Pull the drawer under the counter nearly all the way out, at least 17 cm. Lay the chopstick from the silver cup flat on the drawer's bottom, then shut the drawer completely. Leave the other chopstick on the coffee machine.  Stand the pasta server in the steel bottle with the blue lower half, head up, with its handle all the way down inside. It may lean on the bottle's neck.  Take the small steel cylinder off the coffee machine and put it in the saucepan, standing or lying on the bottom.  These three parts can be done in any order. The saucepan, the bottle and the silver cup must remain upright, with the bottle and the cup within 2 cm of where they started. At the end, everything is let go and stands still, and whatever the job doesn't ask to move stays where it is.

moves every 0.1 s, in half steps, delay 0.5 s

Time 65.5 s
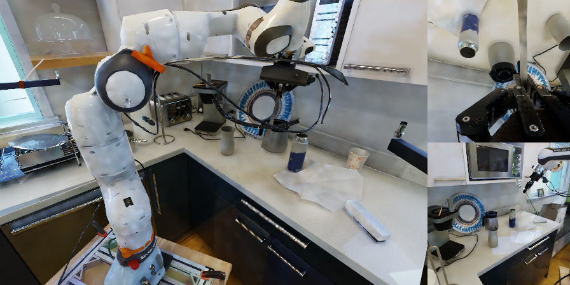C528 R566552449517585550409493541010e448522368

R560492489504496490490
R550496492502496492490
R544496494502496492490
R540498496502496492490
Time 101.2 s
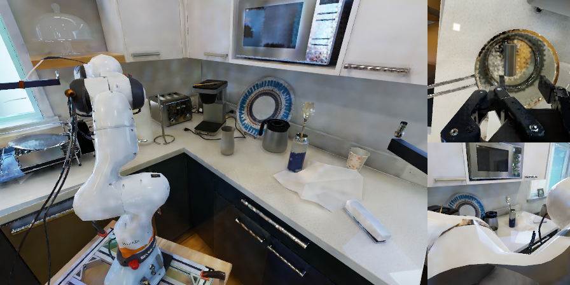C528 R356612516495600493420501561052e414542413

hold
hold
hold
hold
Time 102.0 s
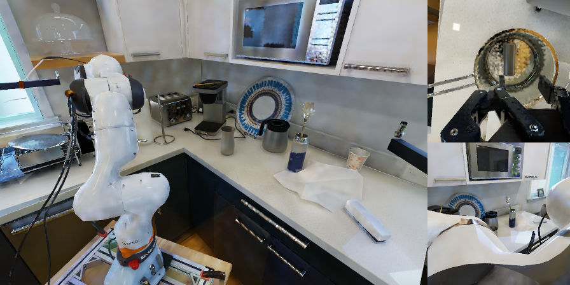C528 R356612516496600493420501561052e414542413

hold
hold
hold
hold
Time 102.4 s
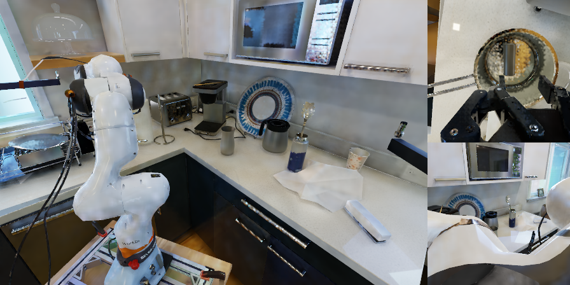C528 R356612516496600493420501561052e414542413

done
